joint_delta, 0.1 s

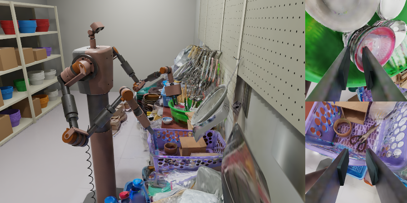R joints 124 -48 -97 -112 55 104 4, 445 -403 214, 46 18 -87, 38 -93 0, 26. L joints -124 -87 121 -92 -26 100 -100, 586 221 154, 23 -25 -94, 85 -42 32, 16. Camera 573 -1559 819, -10 93 -34, 99 10 0

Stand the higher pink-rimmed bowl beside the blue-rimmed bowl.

R500500500500500500500501 L500500500500500500500499
